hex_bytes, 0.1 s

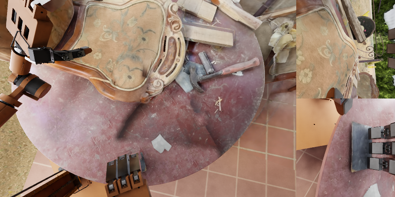R -99 541 -212, -14 98 -14, -52 -19 -83, 63, tips -133 -46 137, -167 -121 129, -145 -150 121, -118 -174 116. L -213 375 308, 46 83 31, 9 -39 92, 121, tips -131 38 143, -216 178 107, -191 208 105, -161 232 94. Camera 565, 1 98 21, 100 -1 0

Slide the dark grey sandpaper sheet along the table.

80F81080A8008008007488008008008008008008008008007F77FB7F4800800800800800800000800800800800800800800800800800800800
